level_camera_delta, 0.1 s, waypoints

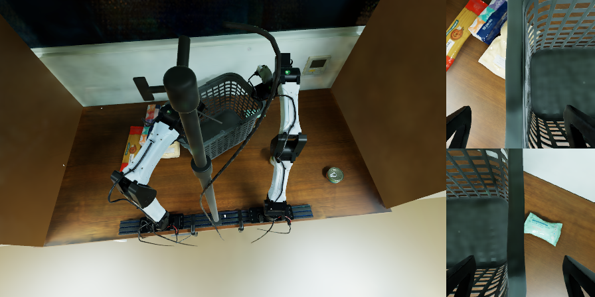R 164 713 681, -33 81 48, 85 4 53, 81. L -196 706 462, -32 83 46, 84 2 55, 82. Camera 1014, -1 88 47, 100 1 0

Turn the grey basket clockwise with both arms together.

R495496504503498499499 L499498501501500500499
